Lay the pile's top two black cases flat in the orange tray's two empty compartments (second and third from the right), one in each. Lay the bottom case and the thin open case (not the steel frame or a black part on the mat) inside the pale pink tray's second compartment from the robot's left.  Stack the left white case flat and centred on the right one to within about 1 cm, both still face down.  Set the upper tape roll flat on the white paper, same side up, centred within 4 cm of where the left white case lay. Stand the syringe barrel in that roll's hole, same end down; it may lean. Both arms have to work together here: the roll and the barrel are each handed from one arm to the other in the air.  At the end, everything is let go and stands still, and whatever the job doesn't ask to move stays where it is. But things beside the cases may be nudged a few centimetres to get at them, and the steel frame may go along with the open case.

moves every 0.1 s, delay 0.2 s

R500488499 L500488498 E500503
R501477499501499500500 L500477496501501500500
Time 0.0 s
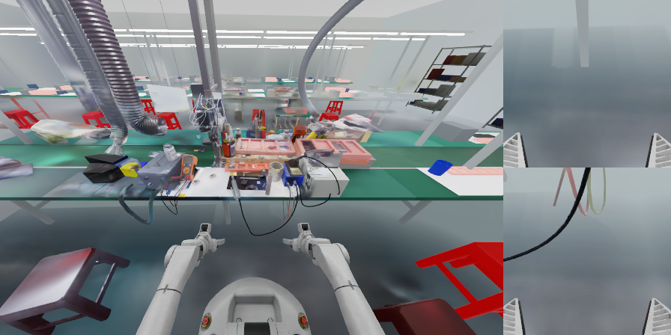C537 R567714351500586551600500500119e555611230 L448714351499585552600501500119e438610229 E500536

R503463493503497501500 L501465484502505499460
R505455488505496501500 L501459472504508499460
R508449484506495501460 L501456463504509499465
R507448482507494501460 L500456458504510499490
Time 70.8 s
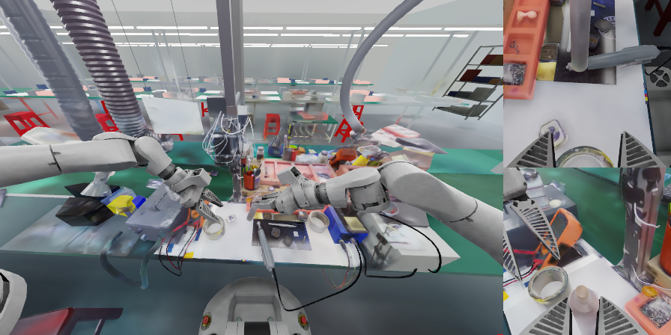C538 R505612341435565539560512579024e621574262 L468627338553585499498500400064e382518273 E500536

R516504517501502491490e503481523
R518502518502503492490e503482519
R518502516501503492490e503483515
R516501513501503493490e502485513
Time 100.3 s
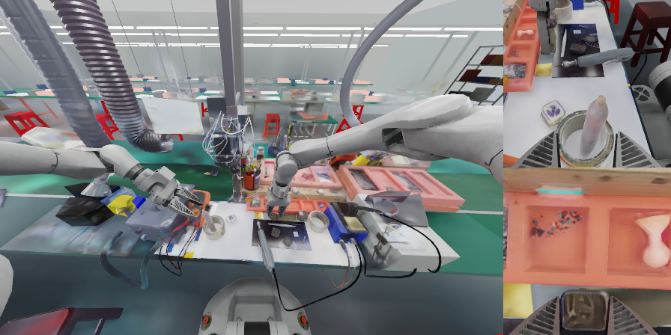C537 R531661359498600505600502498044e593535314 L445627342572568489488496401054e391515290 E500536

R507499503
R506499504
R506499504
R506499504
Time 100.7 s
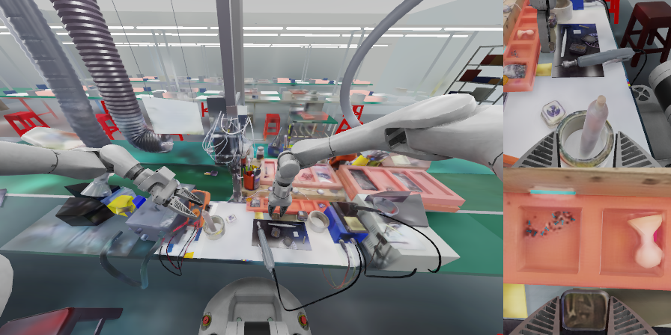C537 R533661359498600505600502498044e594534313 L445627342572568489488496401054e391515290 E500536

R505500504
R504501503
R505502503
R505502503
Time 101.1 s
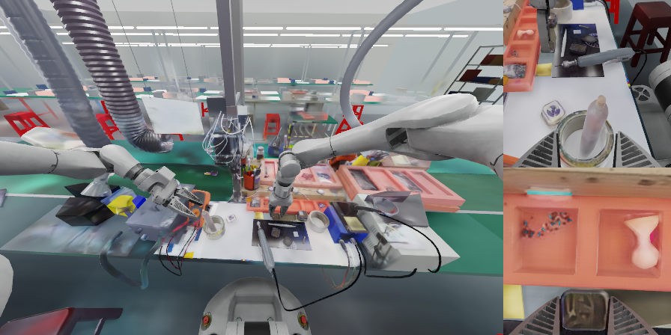C537 R533661359498600505600502498044e595534313 L445627342572568489488496401054e391515290 E500536

R505502503
R505502502
R505502502501500499514
R504502502501500499510
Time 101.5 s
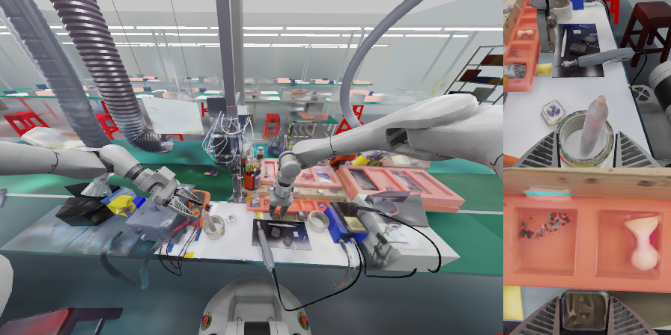C537 R534661359498600505600502498044e595534313 L445627342572568489488496401054e391515290 E500536

R503501503501500499507
R504501503
R503501503
R502500502
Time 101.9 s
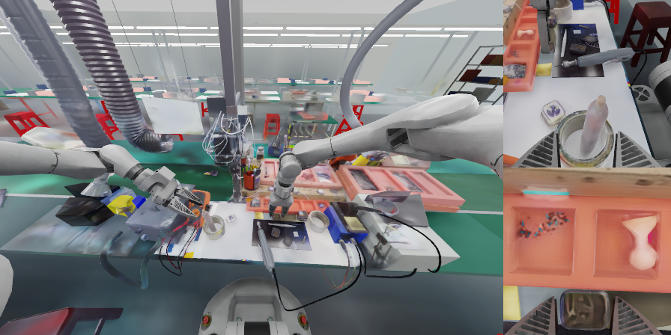C537 R534661359499600505600501498053e595534313 L445627342572568489488496401054e391515290 E500536

R501501501
R501502501
R501503500
R500503500
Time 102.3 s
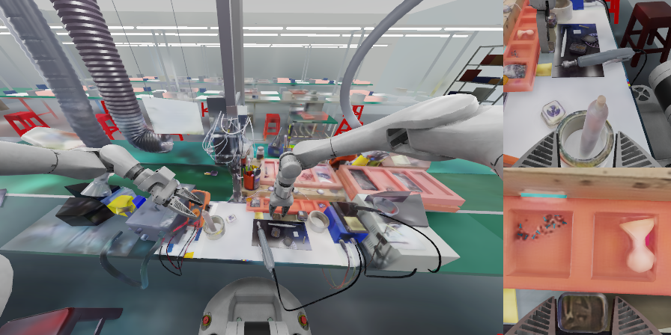C537 R535662360499600506600501498053e595534313 L445627342572568489488496401054e391515290 E500536

R500502500
hold
hold
hold
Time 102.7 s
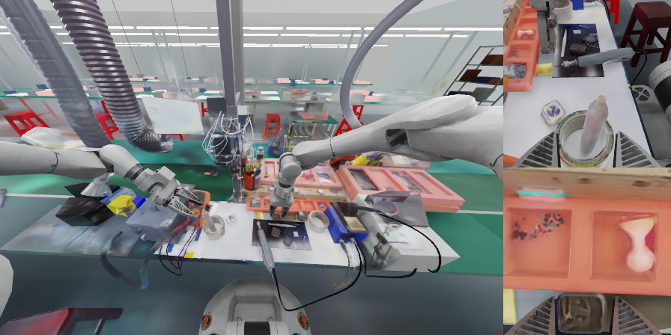C537 R535662360499600506600501498053e595535313 L445627342572568489488496401054e391515290 E500536

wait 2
R499502501
R499502501
hold
R500501499500500500482
R500500499500500500482
R499497498500500500490
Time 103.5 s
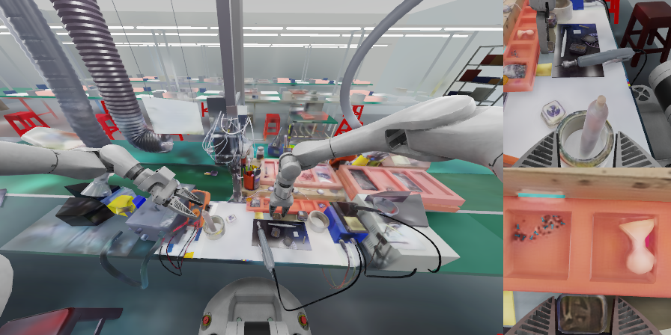C537 R535662360500600506600500498045e595535313 L445627341572568489488497401054e391515290 E500536

R499497499500500500491
R500498499500500500491
hold
R500500501
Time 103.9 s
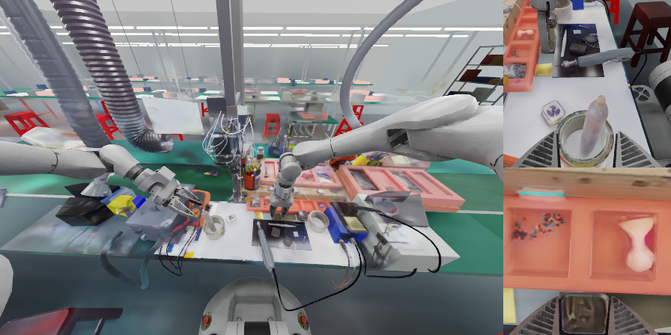C537 R535662360500600506600501498045e595535313 L445627342572568489488497401054e391515290 E500536

R500501501
R500502501
R500500500
hold
hold
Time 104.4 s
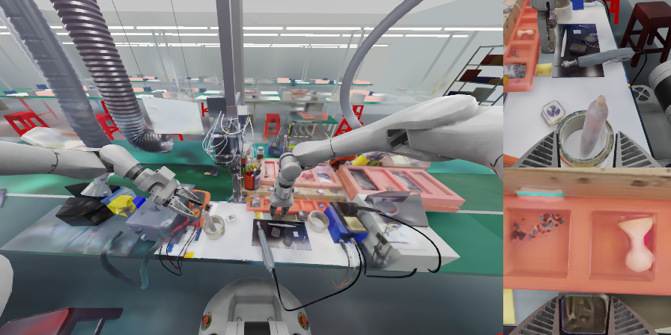C537 R535662360500600506600501498045e595534313 L445627342572568489488497401054e391515290 E500536

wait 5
R500498499
R500496498
R501489499
R501483500
R500477501
R500474502
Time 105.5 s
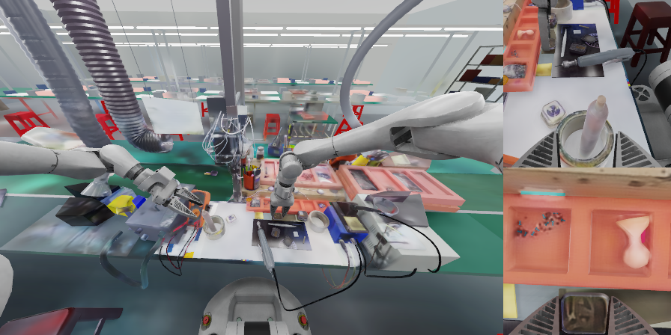C537 R536659359500600507600500498045e596532312 L445627342572568489488496401054e391515290 E500536

R506467512503500500490
R512462521506500500490
R515459526508500500490
R517458527508500500490
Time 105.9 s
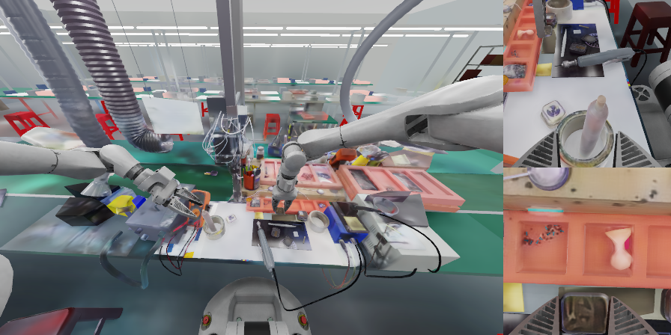C538 R538647363500599510600500498045e600526311 L445627341572568489488496401054e391515290 E500536

R517457527508500500490
R518457528508500500490
R511474517505500500490e505482494
R503489507e500489499
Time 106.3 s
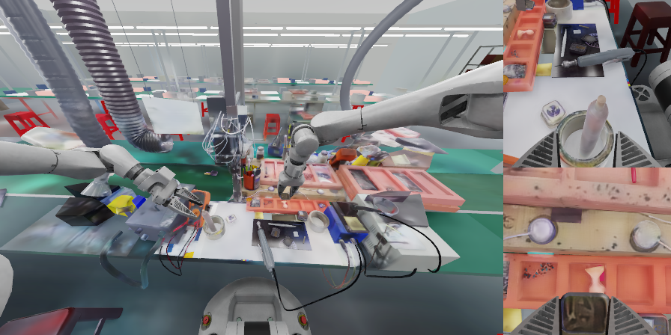C538 R545631373500598521600500497045e605519307 L445627341572568489488496401054e391515290 E500536

R497497501
R496498500
R497499500
R497499501
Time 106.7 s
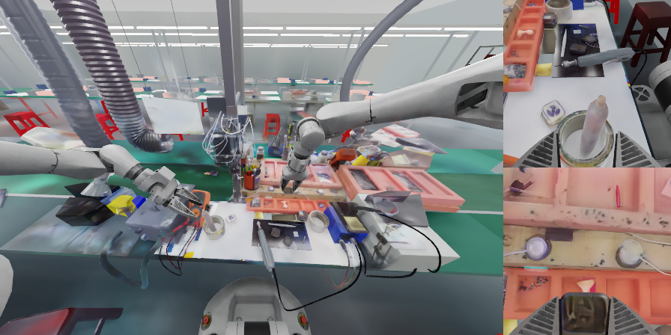C538 R546629375501597523600500498045e606515306 L445627341572568489488496401054e391515290 E500536

R498499501
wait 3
R500501505e498501502
R502503518502501500490e494503505
R505506534504502499490e489506509
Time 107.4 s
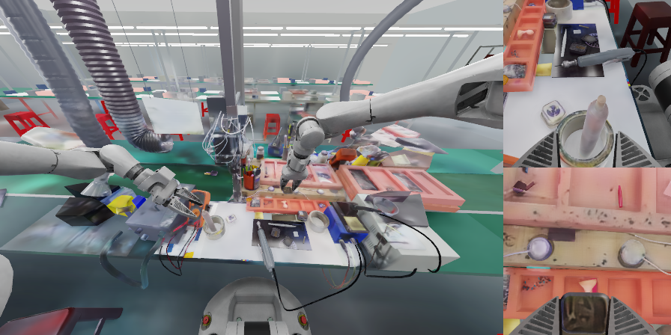C538 R546628376500597523600500497045e605516307 L445627341572568489488496401054e391515290 E500536

R510509549506502499490e485510512
R512509559508502499490e481513514
R513508563508502499490e478515515
R514507562508502498490e476517515
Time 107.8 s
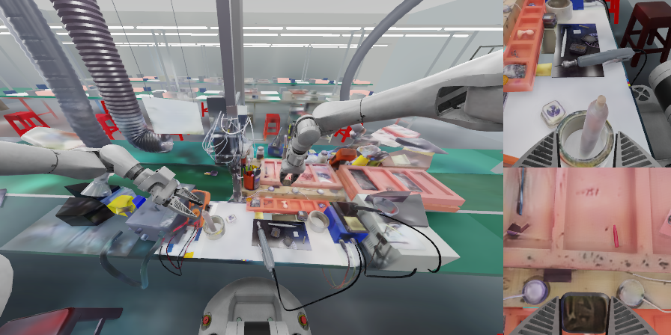C538 R549629395501595532600501493045e600518310 L445627341572568489488496401054e391515290 E500536

R513505559509502498490e476518514
R510503552508501498490e477518511
R509502543507500498490e480517509
R506503531505500498490e484514507
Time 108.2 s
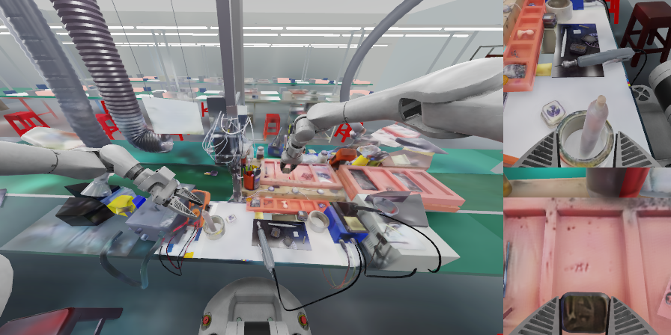C538 R553628420503590544599501490045e592524315 L445627341572568489488496401054e391515290 E500536

R504504517e489509504
R502504505e495505502
R503505498
R502505497
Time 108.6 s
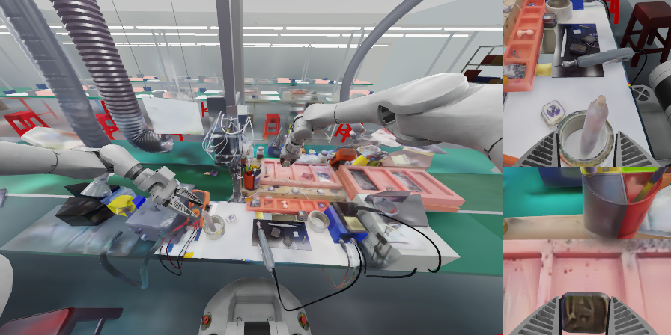C538 R555627429504587549599501489045e586527317 L445627341572568489488496401054e391515290 E500536

R502505497
R502505497
R502505497
R501504498
R501503499
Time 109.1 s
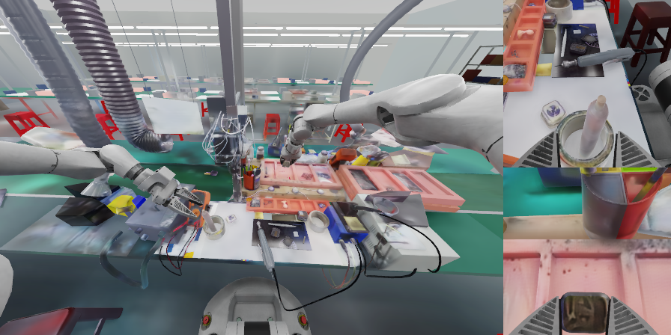C538 R555628429504587548599501490045e586528317 L445627341572568489488496401054e391515290 E500536

hold
hold
hold
R501505504
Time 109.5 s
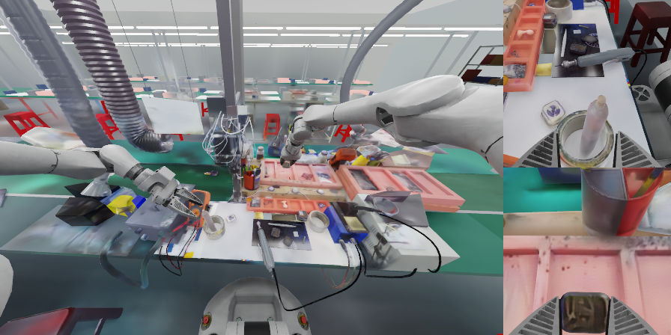C538 R555629429505588548599500490045e585529317 L445627341572568489488496401054e391515290 E500536

R501509507
R499513509
R498512507
R498513504
R498515503
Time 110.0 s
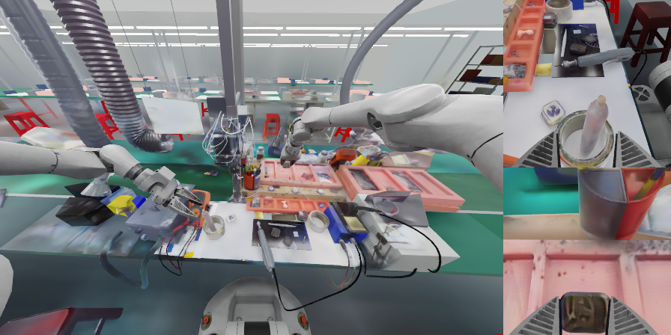C538 R556632432505588548599500490045e582532318 L445627341572568489488496401054e391515290 E500536

R499516502
R499515500
R500514500
R500510500
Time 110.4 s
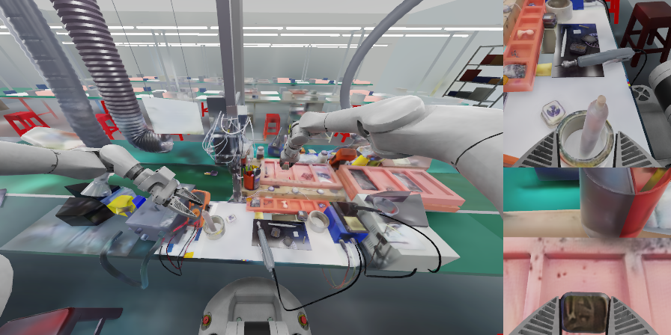C538 R556637433505588548599500490045e579536318 L445627341572568489488496401054e391515290 E500536

R500507500
R500503500500500500514
R500502500501500500510
R500501500501500500508
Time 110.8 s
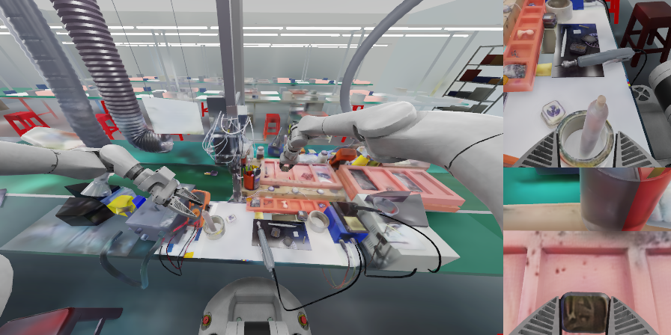C538 R556639433505588548599500490046e579538318 L445627341572568489488496401054e391515290 E500536

R502498503
R503497504
hold
R499490498
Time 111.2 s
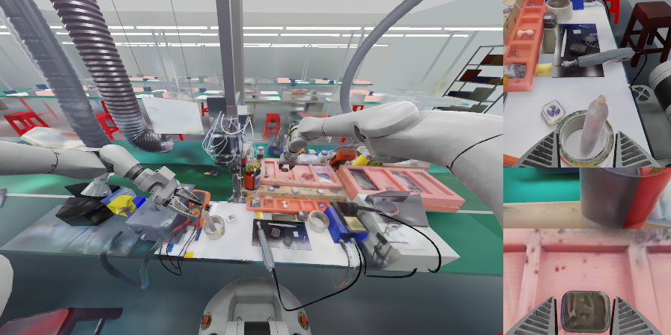C538 R556640433505587548599500490054e580537318 L445627341572568489488496401054e391515290 E500536

R499481496
R501471485497501501500
R499466472493501502500
R499462461491500502500
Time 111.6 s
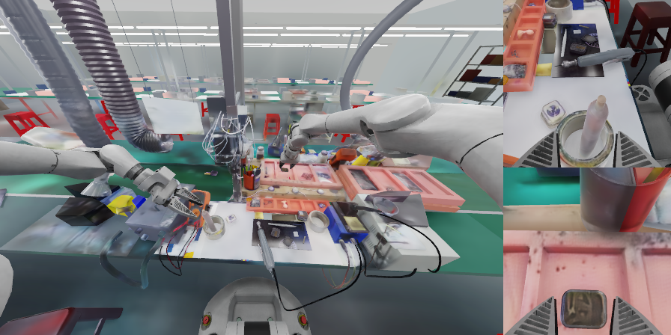C538 R556634430505588547599500490054e583532318 L445627341572568489488496401054e391515290 E500536

R499460456490500501500
R499474473494500501500
R499488492
R499499498
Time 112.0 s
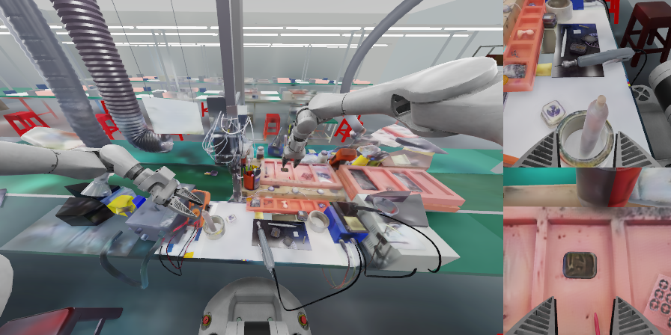C538 R556622415504593536599500490054e590522316 L445627341572568489488496401054e391515290 E500536

R498500499e500504501
R498500499
R501503498
R501502499
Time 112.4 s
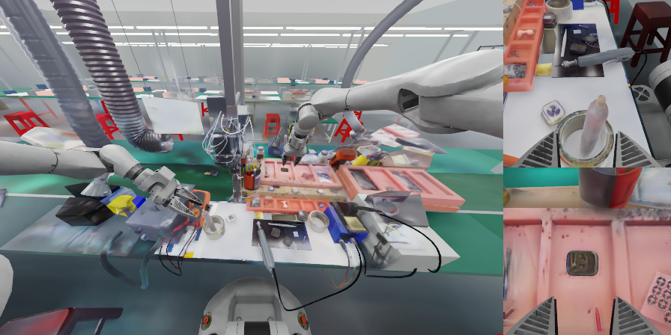C538 R555621415503593537599500490054e590520315 L445627341572568489488496401054e391515290 E500536

R500502499
hold
hold
hold
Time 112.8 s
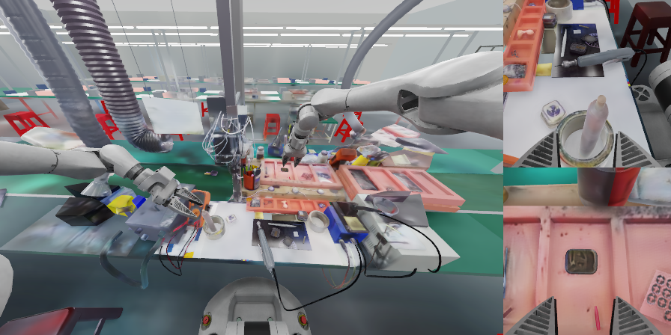C538 R556621415504593536599500490054e591521315 L445627341572568489488496401054e391515290 E500536

hold
hold
R502503496499500500500e501501500
R509509486497500499500e508500497
R518518471495500498500e517498492
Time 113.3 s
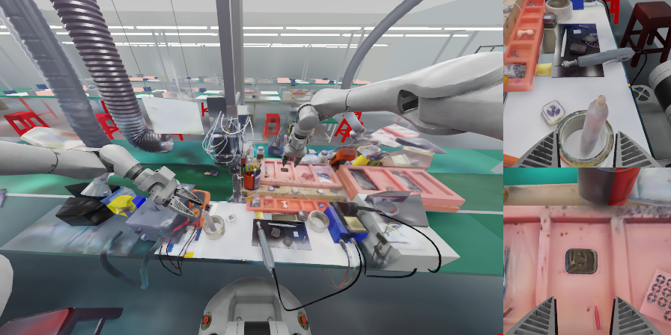C538 R556621415504593536599500490054e592521314 L445627341572568489488496401054e391515290 E500536

R525525456492500498500e526497487
R527526446491500499500e532496482
R525528435490500500500e536496478
R519527427490500502500e537497474
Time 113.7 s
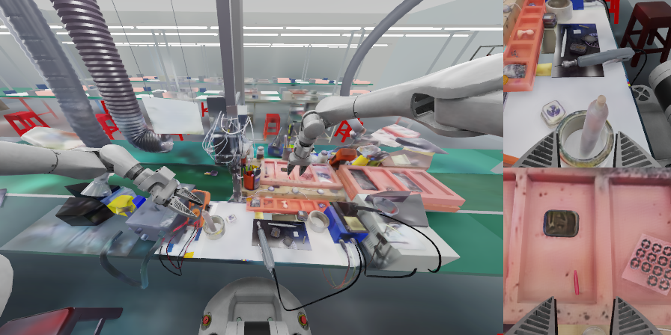C538 R564632397506597525600496491054e600521310 L445627341572568489488496401054e391515290 E500536

R512524425490500503500e535498473
R505519429491500503500e530500473
R500514437493499503500e525501476
R497509451495500503500e519501480
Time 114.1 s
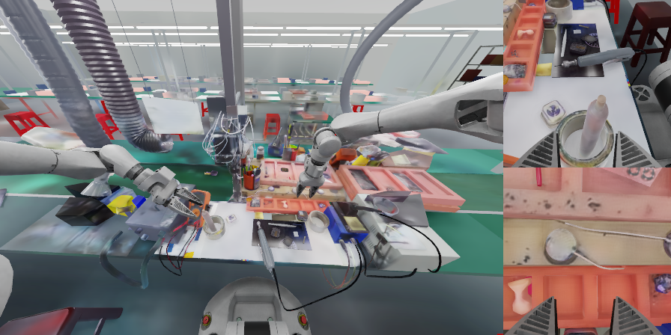C538 R569643367503599511600497493054e612521301 L445627341572568489488496401054e391515290 E500536

R497504471497500503500e511500488
R498500491e504500495
hold
R499498502
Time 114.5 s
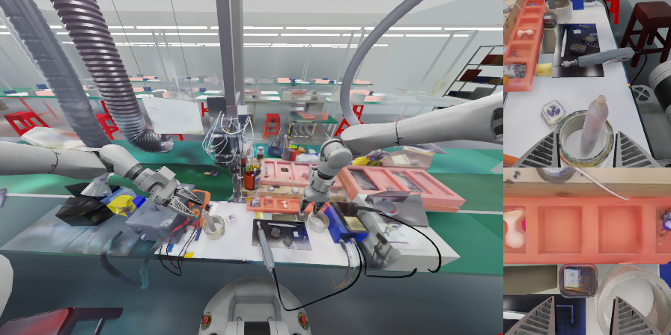C538 R569646353500600505600500494054e617521296 L445627341572568489488496401054e391515290 E500536

R499499501
R499499502
R499499502
R499499502
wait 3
R501502506
R502504511
R503507512499499499500
R503508511
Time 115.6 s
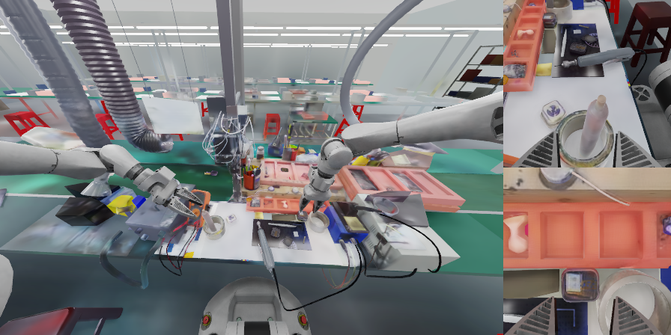C538 R568645356499600506600501494054e617521296 L445627341572568489488496401054e391515290 E500536

R502507508
R502509507499499500500
R502510509
R502511510499498500500
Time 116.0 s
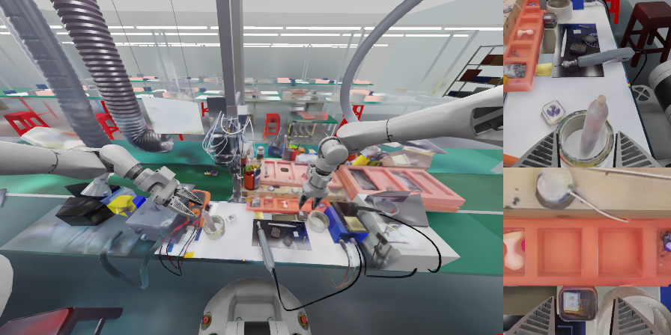C538 R569647361500600506600500495054e613522300 L445627341572568489488496401054e391515290 E500536

R502510508
R501513501
R501516495
R500514495
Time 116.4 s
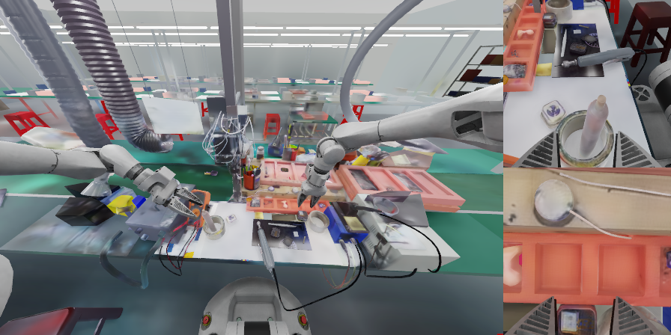C538 R570650365500600505600500497054e611524302 L445627341572568489488496401054e391515290 E500536

R500508493
R500505490
R501503488
R502501490
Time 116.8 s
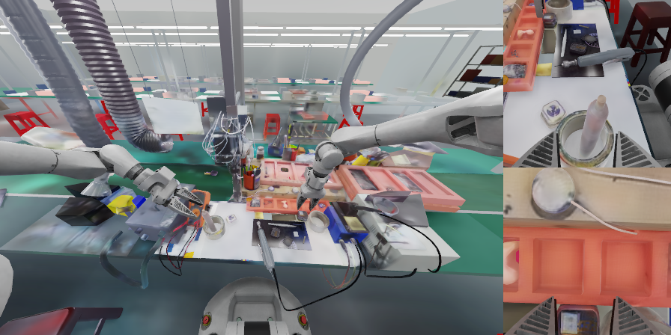C538 R569653362499600505600501497054e611526302 L445627341572568489488496401054e391515290 E500536

R500501492
R499502494
R497503497
R496504499
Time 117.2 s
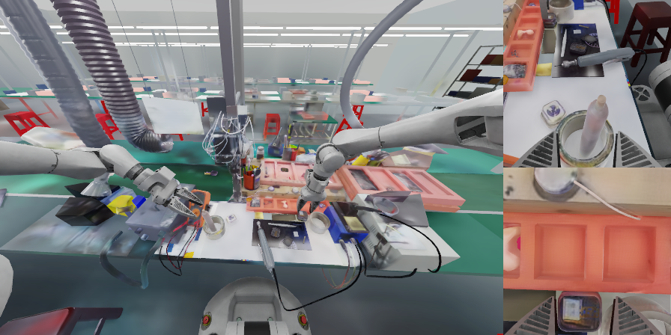C538 R568653359499600505600501497054e613526301 L445627341572568489488496401054e391515290 E500536

R497507499
R499510498
R500509498
R500507499
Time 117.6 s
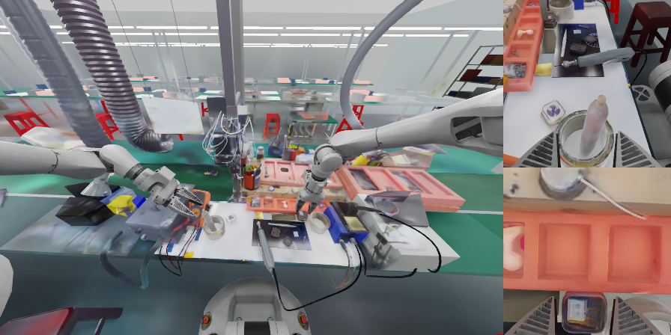C538 R567655360500600505600500497054e612526302 L445627341572568489488496401054e391515290 E500536

R500505500500500500481
R500504500500500500481
R500503499500500500490
R500503499500501500491
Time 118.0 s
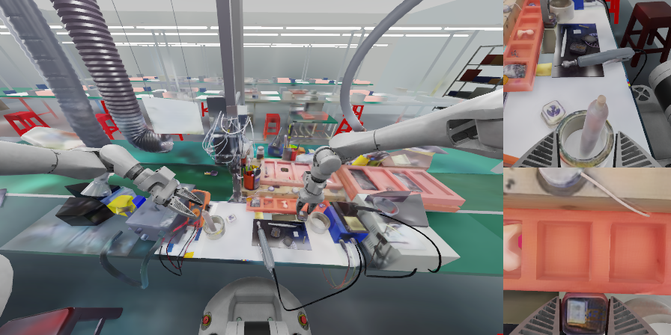C538 R567656360500600505600501497043e612527302 L445627341572568489488496401054e391515290 E500536

R501503499500501500491
R501503498500500500492
R501498498
R501494499
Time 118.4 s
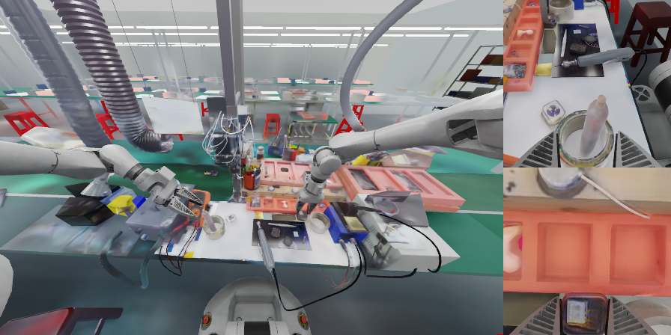C538 R567656360499600506600501497043e612527302 L445627341572568489488496401054e391515290 E500536

R501485504
R501479509
R501485509
R501494503
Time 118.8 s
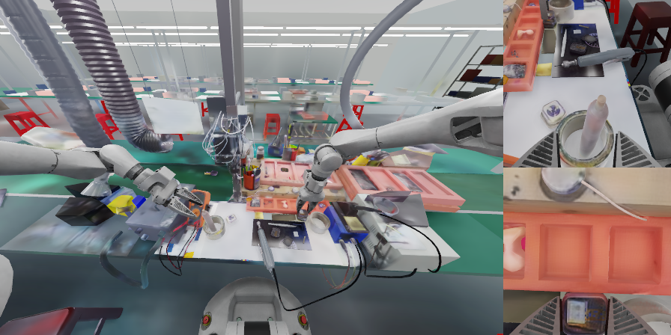C538 R567651361499600505600501497043e612525302 L445627341572568489488496401054e391515290 E500536

hold
hold
hold
hold
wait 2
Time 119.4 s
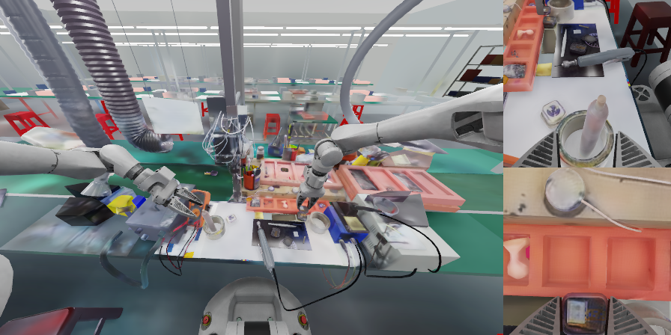C538 R567650363500600506600501497043e611524302 L445627341572568489488496401054e391515290 E500536

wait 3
R504501504
R508501509
R510502512
R510503512
R510503512500501500490
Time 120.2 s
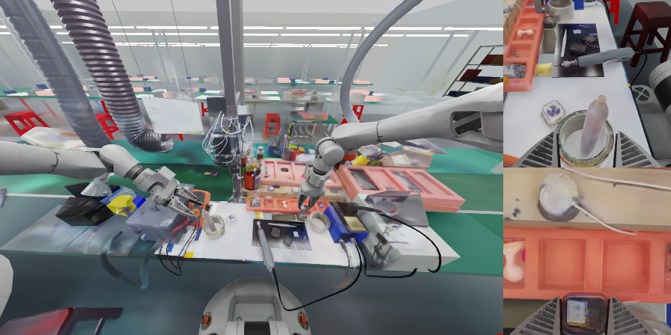C538 R570650365500600505600501497043e611524303 L445627341572568489488496401054e391515290 E500536

R510503513
R510503513
R508503510
R509504508
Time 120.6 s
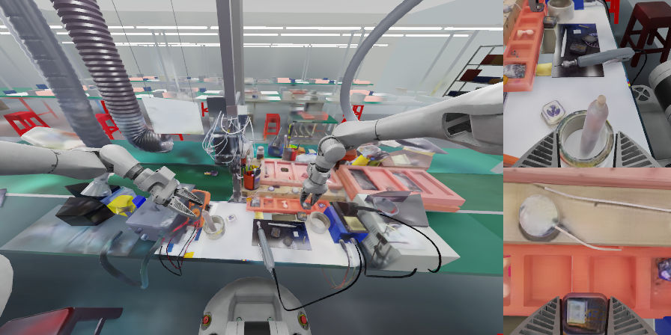C538 R574650369500600505600501496043e609526304 L445627341572568489488496401054e391515290 E500536

R510506507
R512508507500501499490
R512508507
R512508508
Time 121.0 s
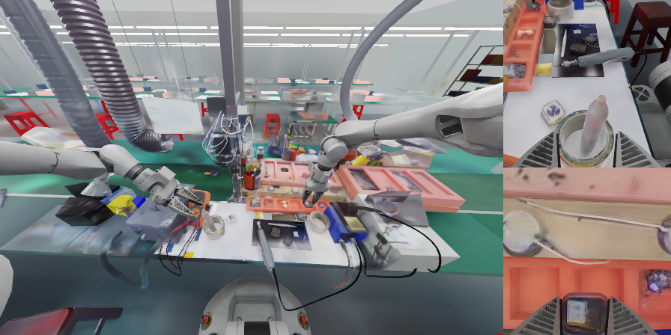C538 R578651372500600505600500495043e608527305 L445627341572568489488496401054e391515290 E500536

R507505505
R502508502
R499511501
R500511501
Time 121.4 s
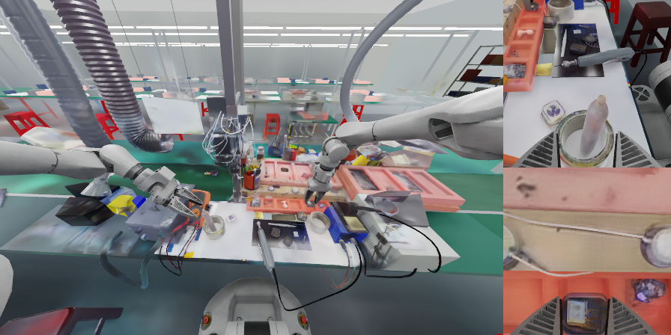C538 R581653374500600505600500495043e607529306 L445627341572568489488496401054e391515290 E500536

R500508502
R500504503501501500514
R500502504501500500511
R499502503501500500508
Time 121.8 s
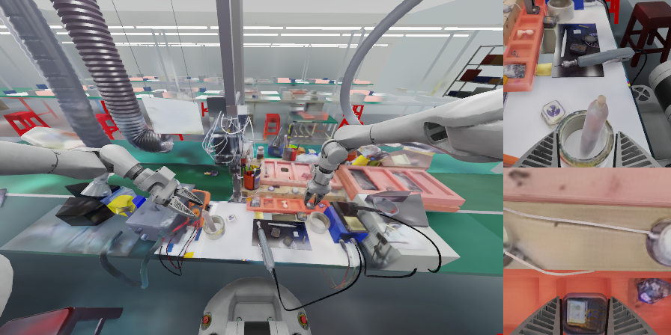C538 R581656373500600505600500495045e607531306 L445627341572568489488496401054e391515290 E500536

R499502502
R500502502
hold
R499491499
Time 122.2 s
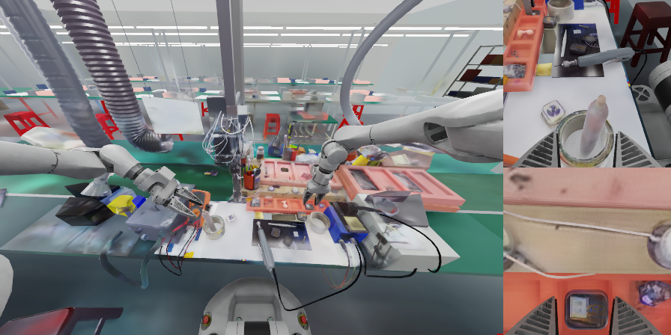C538 R581656374500600505600500494053e607530306 L445627341572568489488496401054e391515290 E500536

R497482497
R491474489
R486472480
R490481487
